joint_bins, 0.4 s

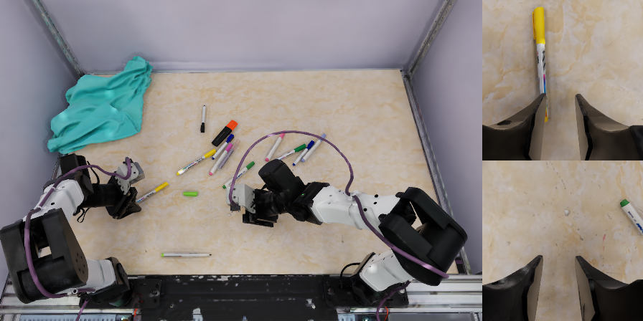R joints 47 83 37 -4 -24 -39, 195 -25 55, 9 71 -69, 99 1 15, 38. L joints 21 78 36 -38 43 71, 236 294 46, 35 -59 -73, -83 -56 5, 30. Camera -156 -26 969, 49 2 -87, 0 -100 -3

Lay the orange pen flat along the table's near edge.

128 128 129 127 128 128 111 128 127 128 127 128 128 91
